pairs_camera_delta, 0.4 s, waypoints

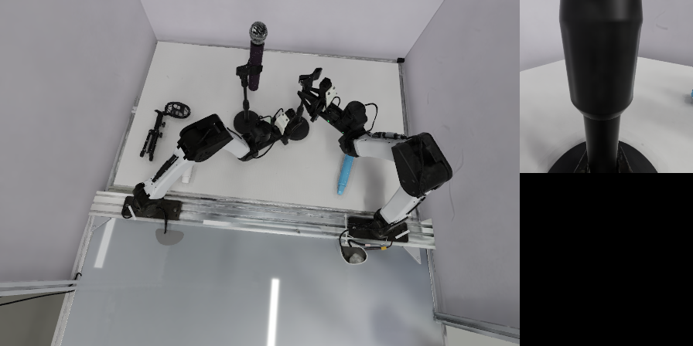R 142 -266 900, -75 -65 14, -66 71 -24, 25. L 146 -200 1074, 84 -48 27, 54 79 -27, 17. Camera 986, 1 -35 -94

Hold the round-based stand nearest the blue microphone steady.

R: position x=+2 y=+8 z=+29 rotation rx=-6.0 ry=+3.9 rz=+0.0 grip=-25 | L: position x=+0 y=+0 z=+1 rotation rx=-0.7 ry=+0.2 rz=-0.1 grip=+38
